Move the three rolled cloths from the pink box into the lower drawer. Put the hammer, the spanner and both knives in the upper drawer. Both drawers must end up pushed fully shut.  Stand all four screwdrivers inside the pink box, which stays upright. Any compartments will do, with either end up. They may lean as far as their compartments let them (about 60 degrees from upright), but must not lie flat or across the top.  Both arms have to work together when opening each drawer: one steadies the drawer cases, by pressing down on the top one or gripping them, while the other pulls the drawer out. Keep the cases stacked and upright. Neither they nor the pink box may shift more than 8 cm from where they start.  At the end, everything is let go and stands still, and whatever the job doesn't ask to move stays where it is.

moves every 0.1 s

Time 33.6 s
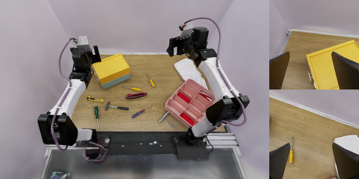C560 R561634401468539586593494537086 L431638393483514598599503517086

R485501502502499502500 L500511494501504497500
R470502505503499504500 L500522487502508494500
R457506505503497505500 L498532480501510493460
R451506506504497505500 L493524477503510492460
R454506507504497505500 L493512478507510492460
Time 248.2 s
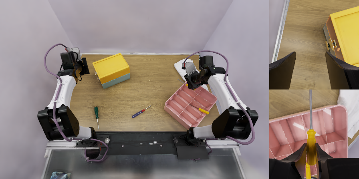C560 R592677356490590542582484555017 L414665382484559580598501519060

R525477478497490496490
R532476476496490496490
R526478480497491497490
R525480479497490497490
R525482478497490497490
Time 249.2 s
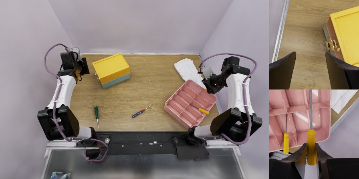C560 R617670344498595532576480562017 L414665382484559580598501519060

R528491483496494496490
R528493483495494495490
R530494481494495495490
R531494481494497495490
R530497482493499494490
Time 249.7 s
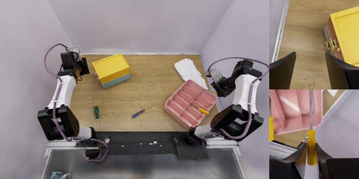C560 R629670338504596528575479563017 L414665382484559580598501519060

R523499486493498494490
R514505495496497495490
R509511501499498496490
R503519506
R499526508
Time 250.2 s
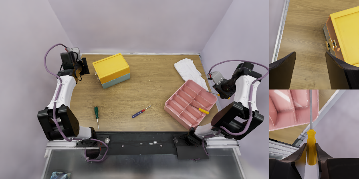C560 R636675337510597524573477564017 L414665382484559580598501519060

R497531509
R495533511
R494531509
R495526507
R496520506
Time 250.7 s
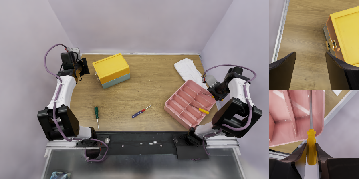C560 R634687340510597524572477565017 L414665382484559580598501519060

R495516504
R495511502
R494509500499500502490
R494509498498499503490
R493511497497499503490
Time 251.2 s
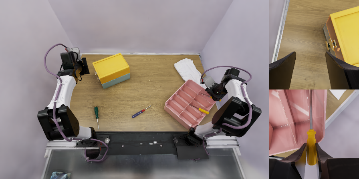C560 R634691341510596525573476564017 L414665382484559580598501519060

R492512497497499503490
R491511496497499503490
R491510496497499503490
R492508496497499503490
R493505496497499503490
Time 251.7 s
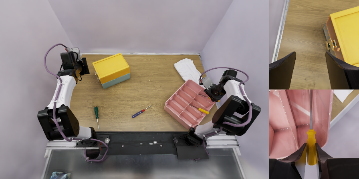C560 R633694341509597523573477565017 L414665382484559580598501519060

R493504496498499502515
R493502495498499502515
R493502495498499502513
R494501495498499502500
R494501495498499502500
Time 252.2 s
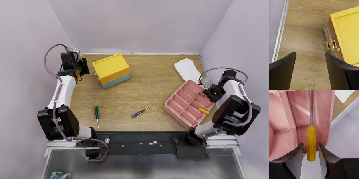C560 R633695341509597523572478565031 L414665382484559580598501519060

R495501496
R496500496
R497500497
R498499498
hold
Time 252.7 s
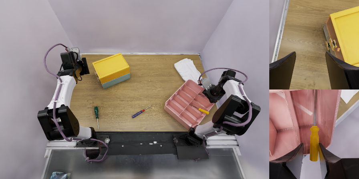C560 R632696340508597521572480566031 L414665382484559580598501519060

hold
hold
R500499501
R500499502
R500499502
R500499501
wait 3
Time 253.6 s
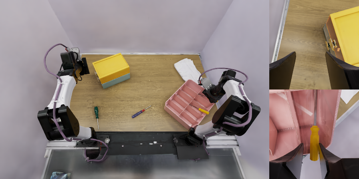C560 R632695340507597522572480566031 L414665382484559580598501519060

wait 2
R500496499499500501500
R499491498498500501500
R499485498
R501479500498500501500
R502470501
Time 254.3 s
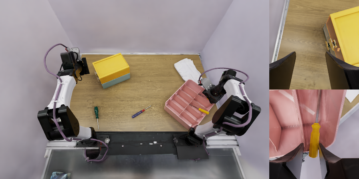C560 R631693339506598519573483567031 L414665382484559580598501519060

R501464500499500500500
R499459497
R499454495
R492458494499495500500
R485464493498491499500
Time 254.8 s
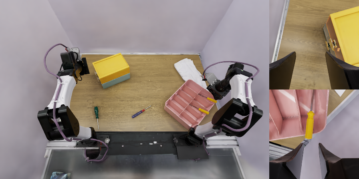C560 R630680339506598520572482567031 L414665382484559580598501519060

R471475490496487499500
R461480491496485499500
R459483492496486498500
R459488490497488497500
R459495488496490497500
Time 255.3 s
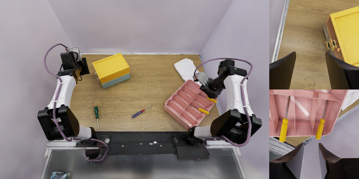C560 R614673338502598521556482581031 L414665382484559580598501519060

R458501486495493498500
R472502488495497498500
R473503490495497497500
R472504491496497497500
R463504490496494497500
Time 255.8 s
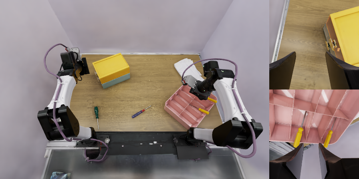C560 R599673335500598518544484588031 L414665382484559580598501519060

R460504489496493497513
R461505489496493497513
R464506489496494496510
R464508490497493496500
R464507492497493496500
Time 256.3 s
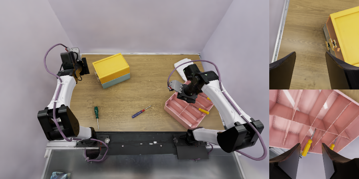C560 R580675332497599515528487595043 L414665382484559580598501519060

R463508493498493497500
R476506497499497497500
R475508498499496497500
R471510499498495496500
R462512498498491496500
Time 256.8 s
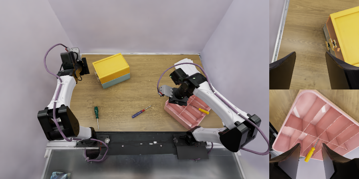C560 R567677328496599511514489598043 L414665382484559580598501519060

R469511500499493496500
R469509502500494497500
R467507502501493497500
R459509501500491497500
R465505504501493498500
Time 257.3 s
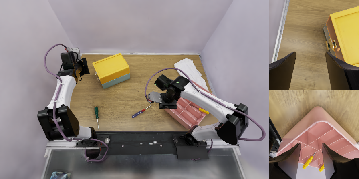C560 R553682324497600506497494600043 L414665382484559580598501519060

R463503506502493499500
R461502506503493500500
R453504504502490500500
R462504504502492500500
R462504504502493500500
